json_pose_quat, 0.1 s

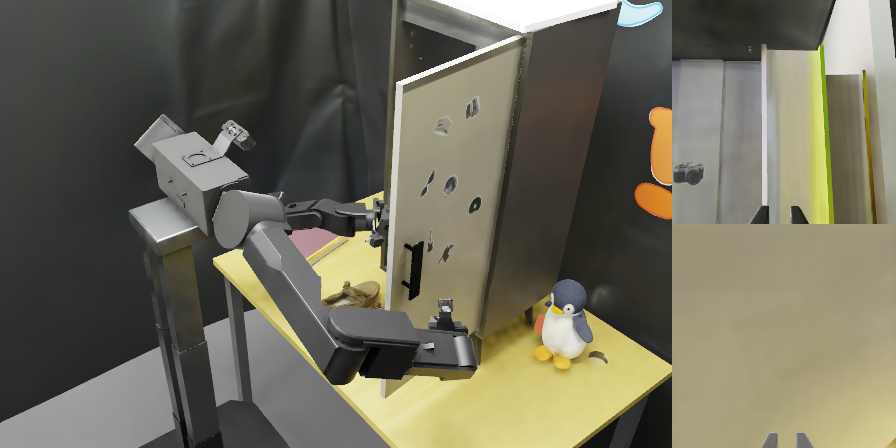R 292 -474 361, 49 85 -20, 86 -50 0, 7. L 466 -186 402, 82 -58 -3, -3 1 -100, 8. Camera -552 -1254 1394, 49 66 -56, 80 -59 0
{"right": {"position": [0.292, -0.474, 0.361], "rotation": [0.316, -0.673, -0.385, -0.547], "gripper": 0.007}, "left": {"position": [0.466, -0.186, 0.402], "rotation": [0.318, -0.331, 0.637, -0.619], "gripper": 0.008}}

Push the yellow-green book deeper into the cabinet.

{"right": {"rotation": [0.316, -0.673, -0.384, -0.548], "gripper": 0.006}, "left": {"position": [0.469, -0.192, 0.397], "rotation": [0.310, -0.328, 0.648, -0.614], "gripper": 0.009}}
